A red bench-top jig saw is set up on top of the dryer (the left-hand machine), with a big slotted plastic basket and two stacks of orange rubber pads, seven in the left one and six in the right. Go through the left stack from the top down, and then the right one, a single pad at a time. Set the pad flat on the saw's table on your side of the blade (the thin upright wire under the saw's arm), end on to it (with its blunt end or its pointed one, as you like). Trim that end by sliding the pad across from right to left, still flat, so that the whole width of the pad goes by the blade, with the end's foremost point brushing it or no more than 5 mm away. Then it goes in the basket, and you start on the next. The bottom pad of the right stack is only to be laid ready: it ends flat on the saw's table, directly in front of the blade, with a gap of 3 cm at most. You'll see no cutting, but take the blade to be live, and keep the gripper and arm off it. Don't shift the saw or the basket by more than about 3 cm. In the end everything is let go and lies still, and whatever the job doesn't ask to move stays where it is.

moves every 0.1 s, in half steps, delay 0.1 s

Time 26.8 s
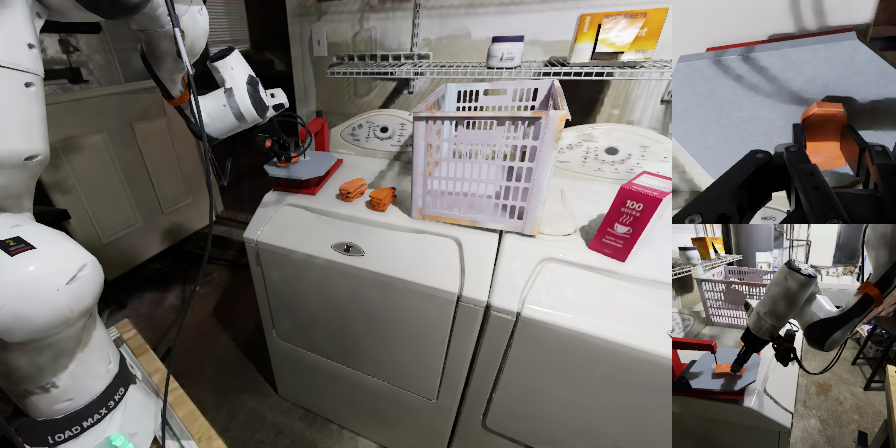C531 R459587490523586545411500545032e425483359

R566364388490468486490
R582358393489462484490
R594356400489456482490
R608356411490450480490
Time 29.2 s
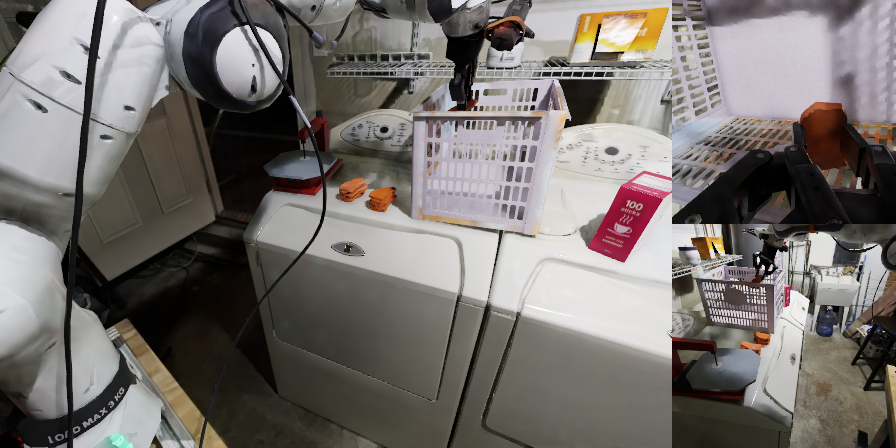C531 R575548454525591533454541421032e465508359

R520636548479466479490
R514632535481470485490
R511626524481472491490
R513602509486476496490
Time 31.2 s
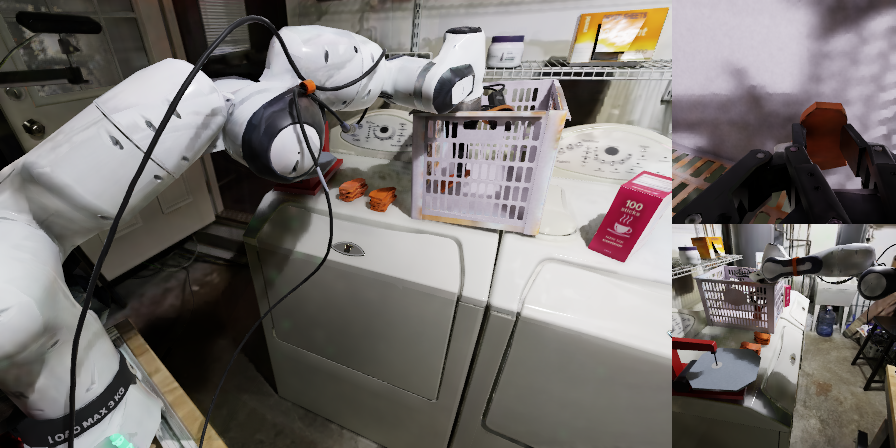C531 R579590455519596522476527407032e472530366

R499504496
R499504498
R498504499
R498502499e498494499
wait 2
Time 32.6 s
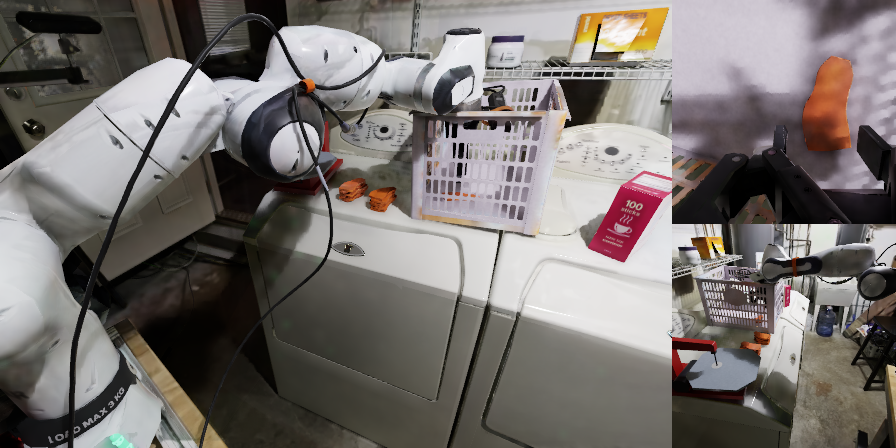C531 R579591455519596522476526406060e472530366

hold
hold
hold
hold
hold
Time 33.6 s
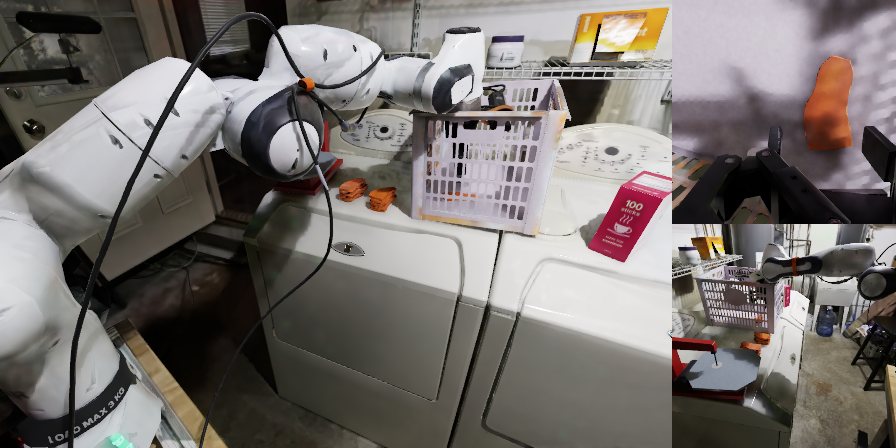C531 R579589455520596522475526407063e471529366

R483386534509512487500
R477362523510518491500
R475350513510524493500
R466346499512530499500
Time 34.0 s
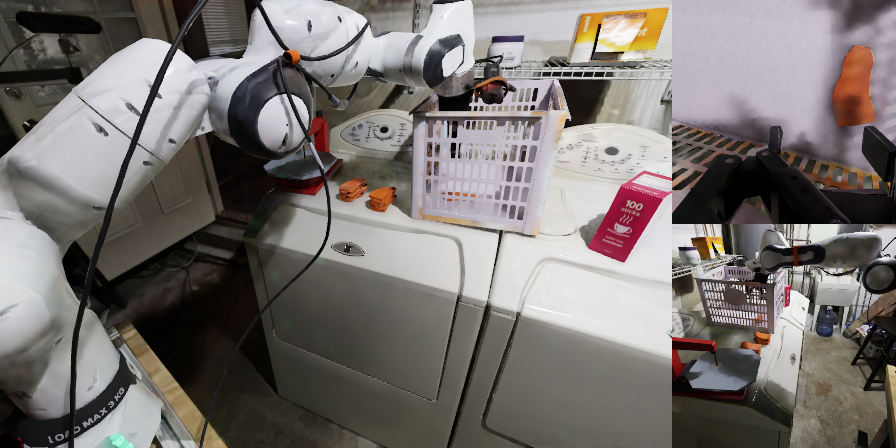C531 R577573461526593525470533410063e468522367

R459348489512532505500
R445358482512536513500
R436366481511540518500
R425390484511544524500
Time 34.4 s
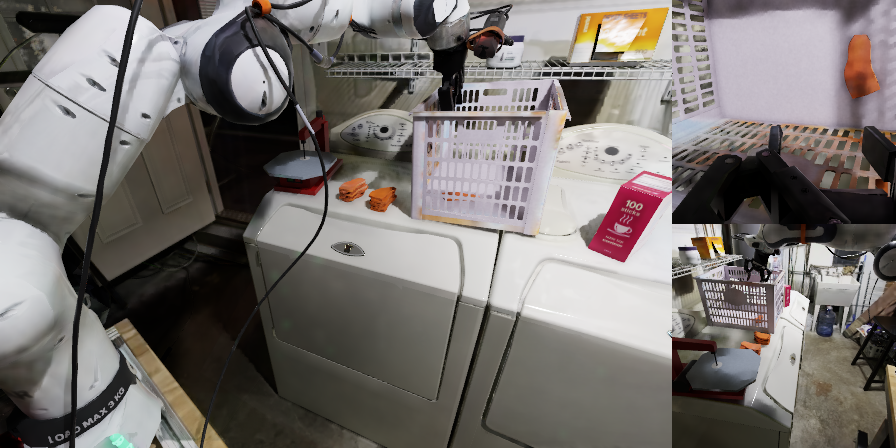C531 R572551461530591528457539418063e463512365

R416408491512546526500
R405440502513548530500
R396466507513552532500
R385504512514556534500
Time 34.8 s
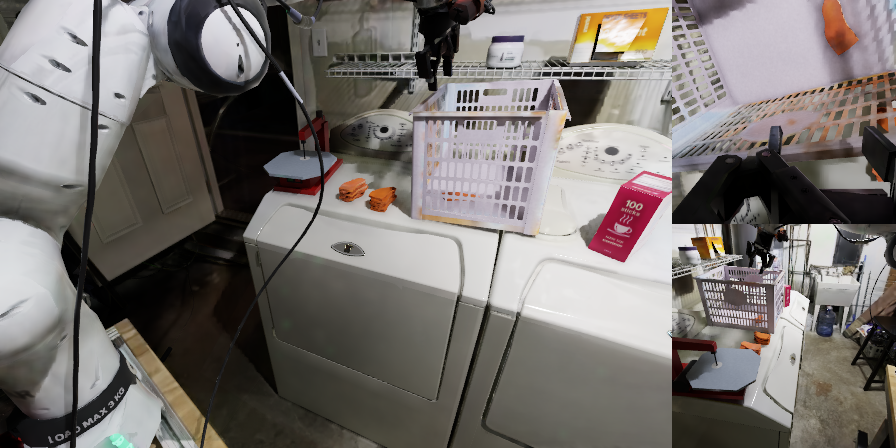C531 R559533460524593528432537436063e457502362

R377532514516558535500
R372562518518560534500
R368584519522562533500
R368610519523564531500
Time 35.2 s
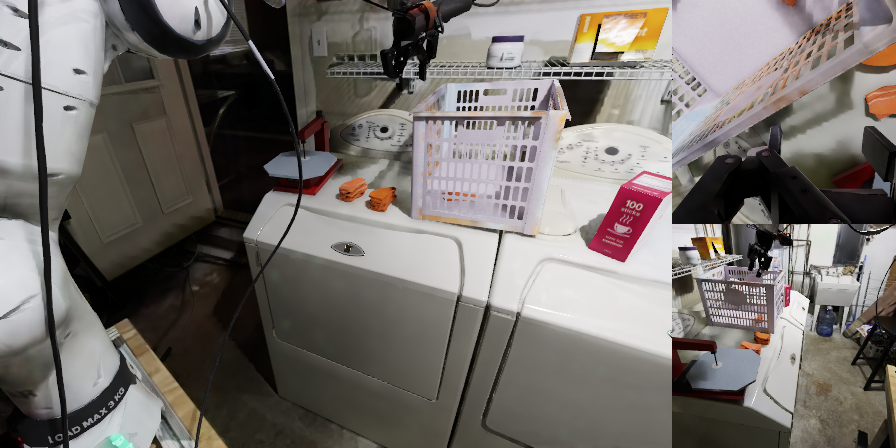C531 R542537464516594531411527464063e449493359

R370628517525564528500
R375642515526562526500
R379648514527560521500
R391650512526554518500
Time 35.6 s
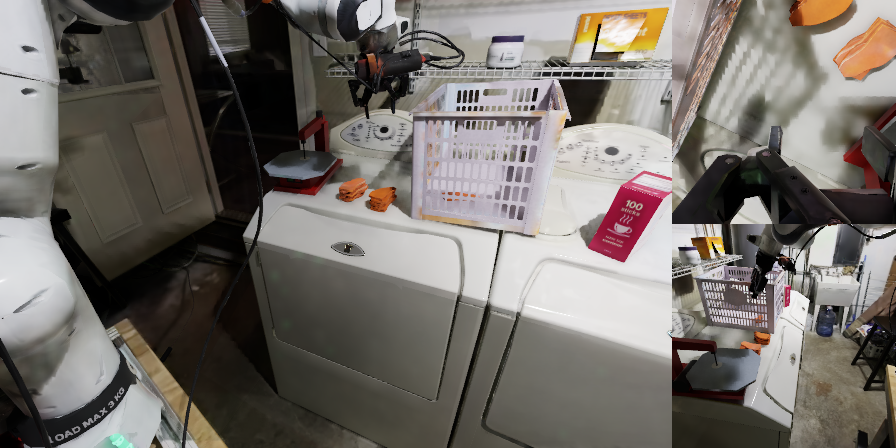C531 R525556469512592538401514498063e440485354

R401646516525550514500
R418634517522542510500
R431624520521536507500
R452602522516526504500
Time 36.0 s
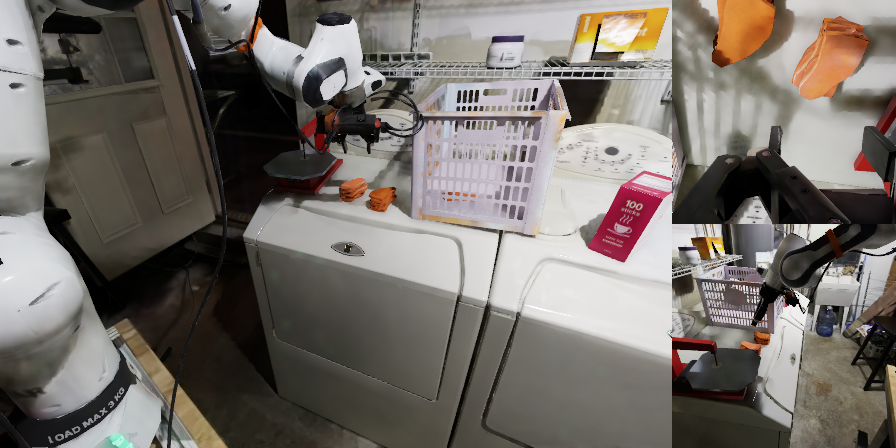C531 R511579470515588544404503526063e435483354

R468588528513516501500
R484564532508506500500
R493546535508500498500
R498524536506498498500
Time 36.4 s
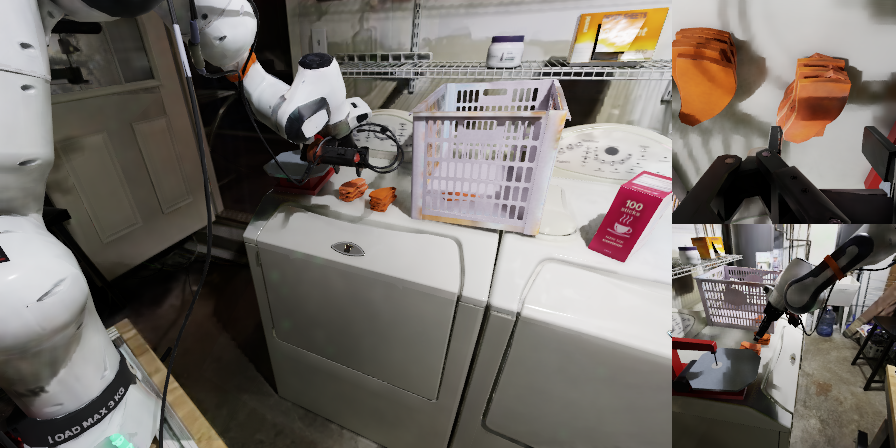C531 R506593468518587546407500537063e435484357

R500510537505496496500
R500502535505494496500
R500498535505494496500
R498498536503494497500
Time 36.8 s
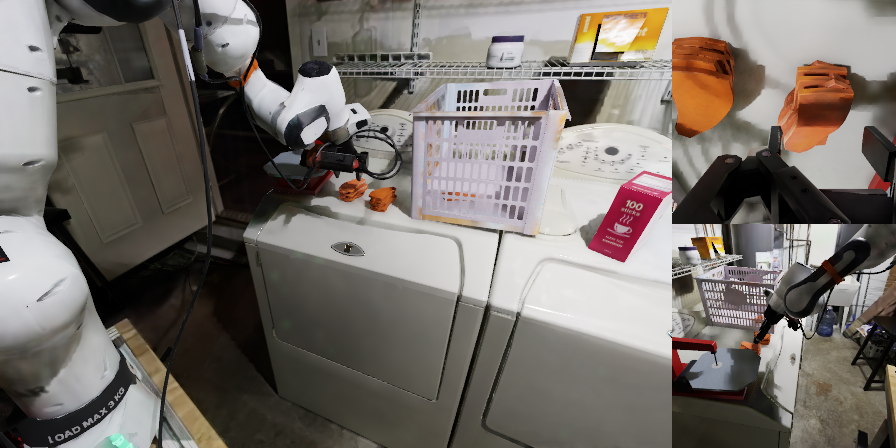C531 R506595468519586547408499538063e436485358

R498500536503494497500
R499500534503494497500
R505502526501494498500
R509502516
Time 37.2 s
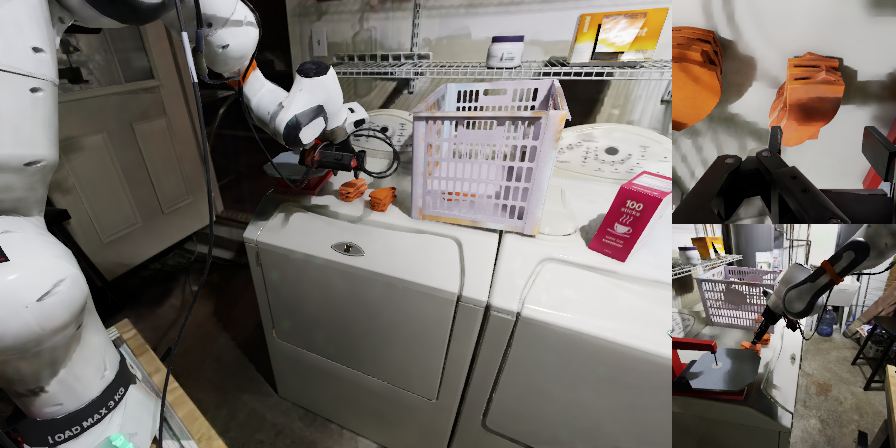C531 R505595471518586548407499537063e436486359

R510502507
R507500502
hold
R497498497
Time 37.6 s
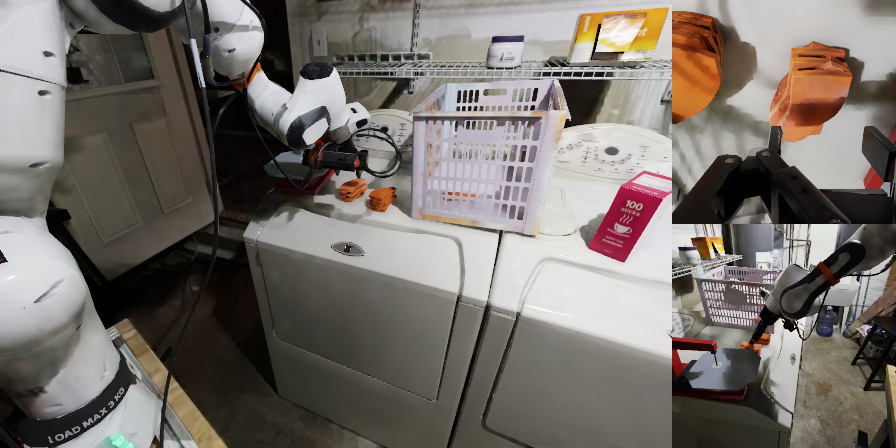C531 R507595473519585549407500536063e437487360

R495498495
R495500495
R495500495
R496500495
R496500495
R496500495
R496498495
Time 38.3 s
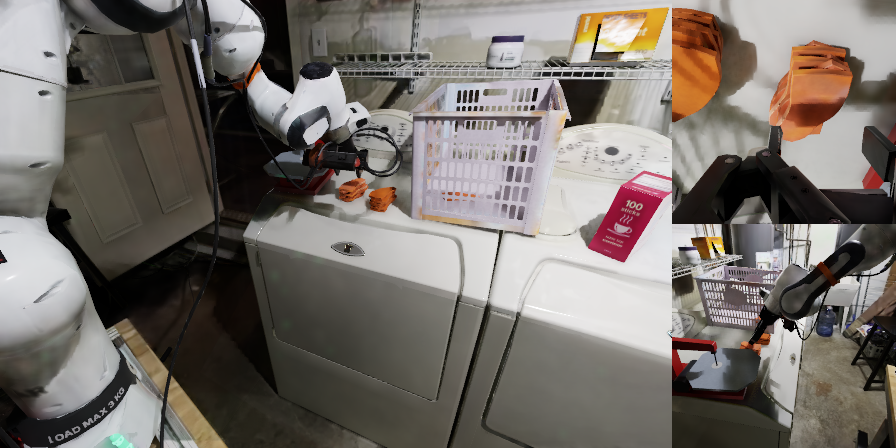C531 R506595474519585549407500535063e438487360

R496498495
R497498497
R499496496
R499512496
R501526496
R501542496
R503552497
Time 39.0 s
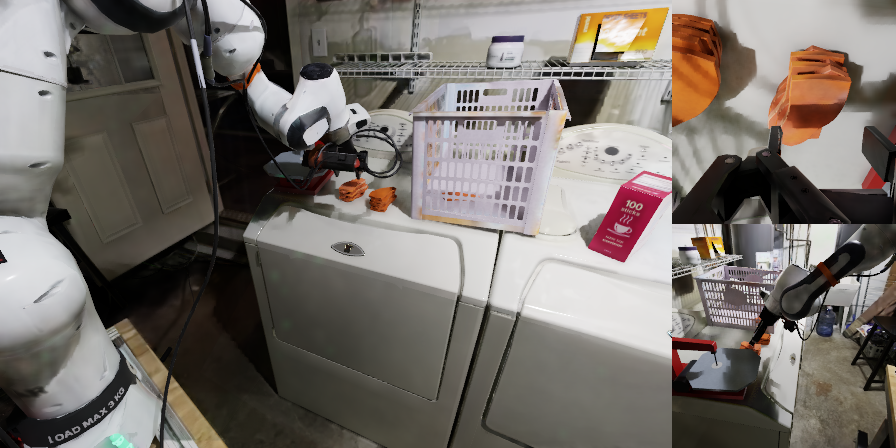C531 R506597473518586548406500535063e438487360

R505544503
R506532507
R507518510505502496500
R507510510505502496500
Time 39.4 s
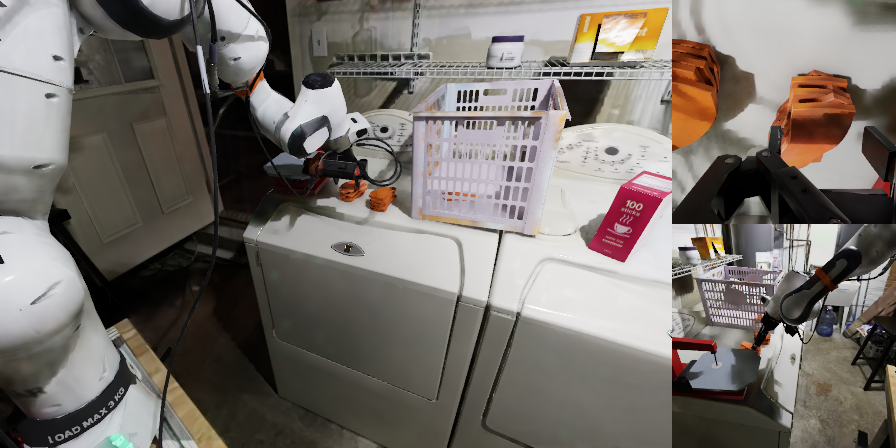C531 R505602471517587547406500535063e439489361

R507506510505502496500
R507506510505502496500
R505508509
R504508505
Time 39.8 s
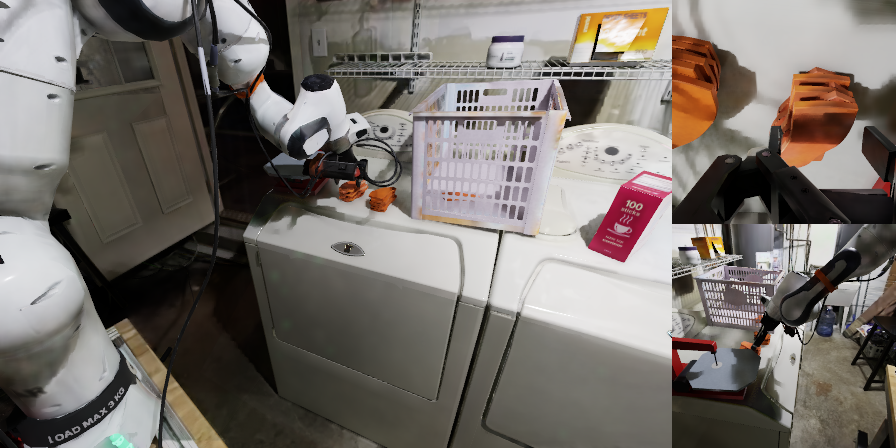C531 R506602472518586548406500535063e439489362

R501506504
hold
hold
R501496502
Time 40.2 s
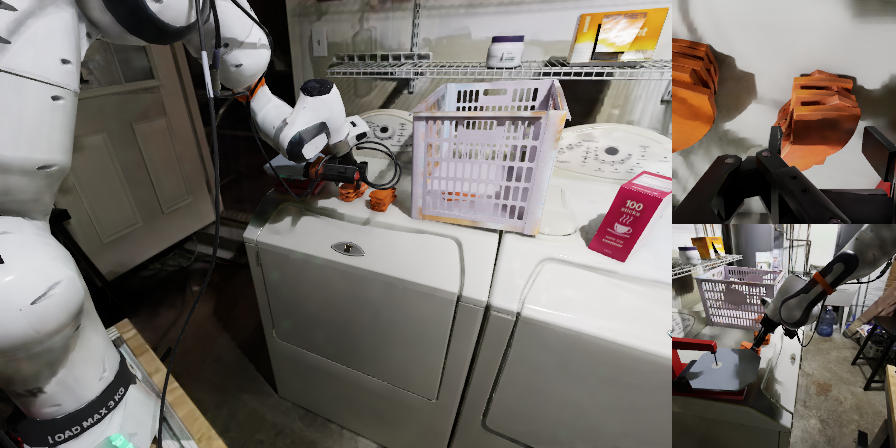C531 R506603472519585548407500536063e440490362

R501496502
R501496502
R501496502
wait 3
R499500498501500502494
R499500498501500502494
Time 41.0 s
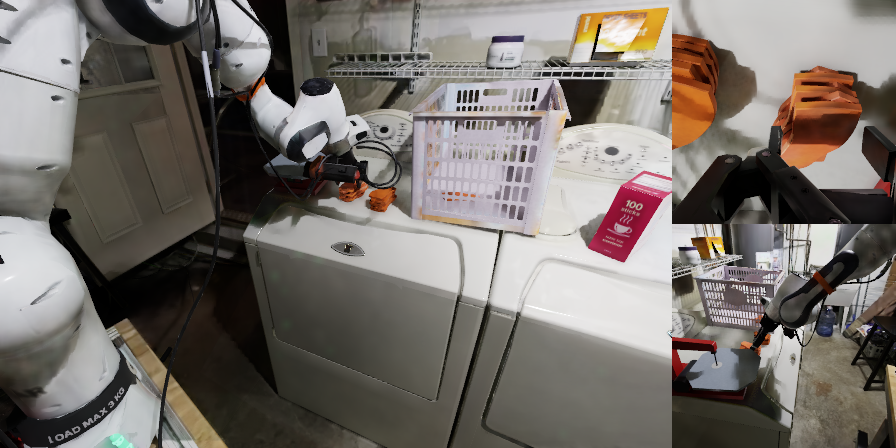C531 R506603473519585549407500536062e440490362

hold
hold
hold
hold
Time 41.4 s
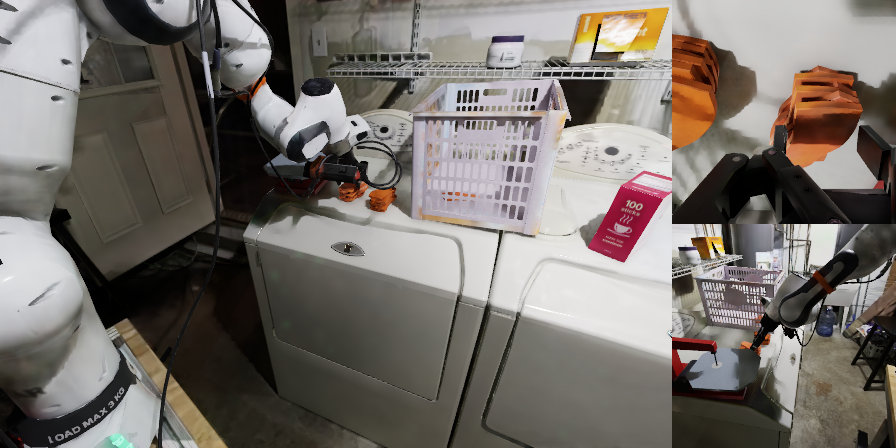C531 R507603473519585549407500536056e440490362

hold
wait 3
R498500499498500501460
R498500499498500501460
R498500501498500501460
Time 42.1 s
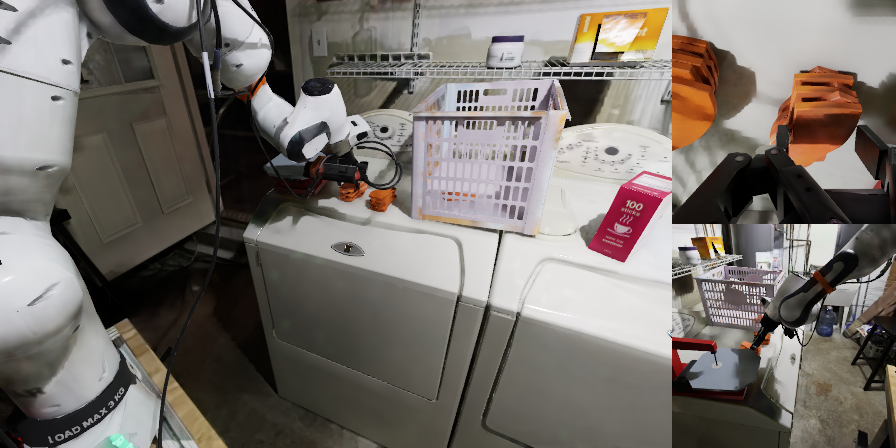C531 R506603473518585549407500536049e440490362

R500498500500500500460
R500498500500500500460
R500500500500500500460
R500500500500500500460
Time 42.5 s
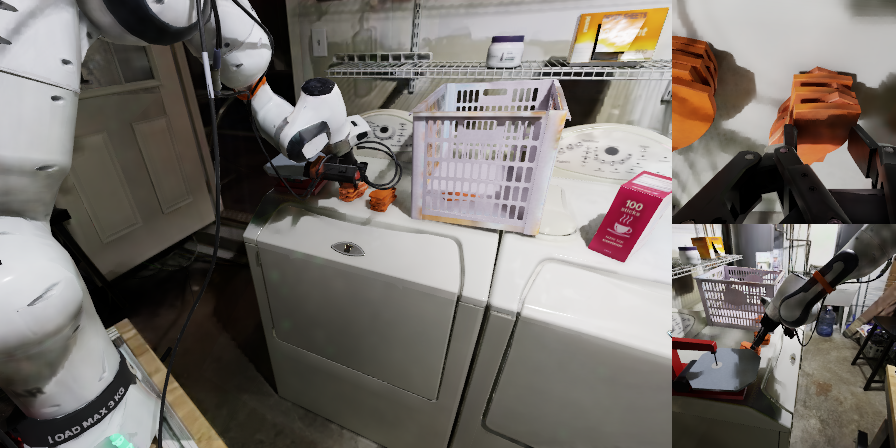C531 R506603473518585549407500536044e440490362

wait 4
R500484500
R500470500
R500428500
R499392498
R463378517499496498490
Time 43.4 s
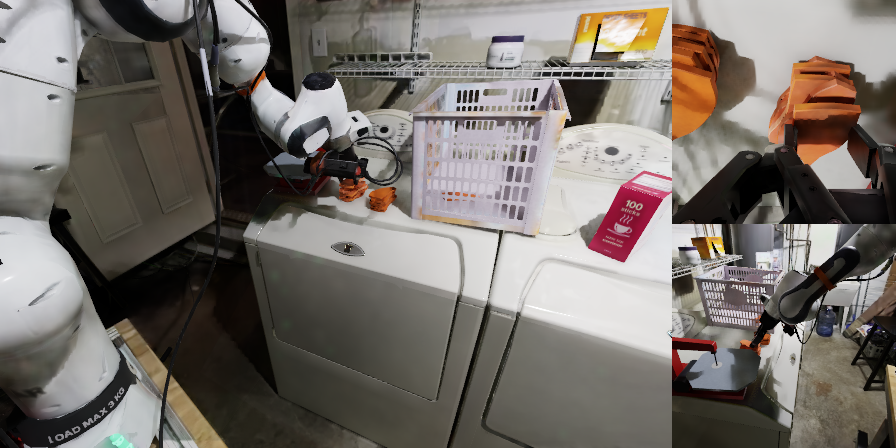C531 R507598473518585549406499535043e439488361

R424380534499490498490
R379422557498482499490
R352464572498478501490
R360512569498480499490
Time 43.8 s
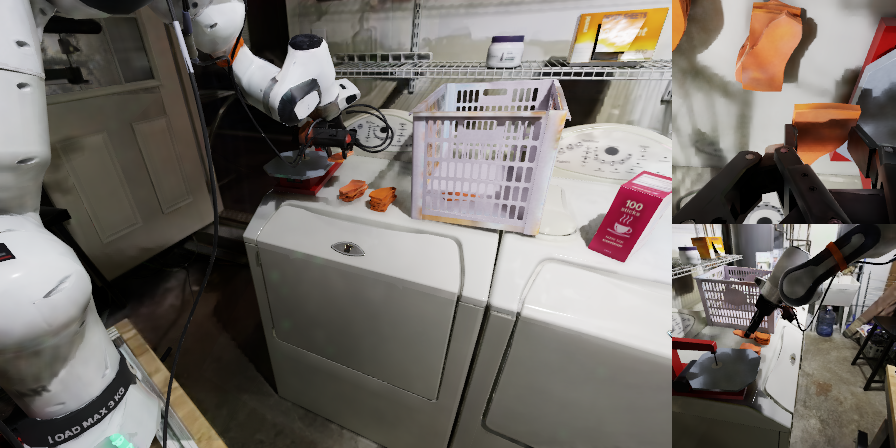C531 R496582480514585551404499528043e432483357

R377542564498482499490
R423556543498490499490
R462562527
R494546516
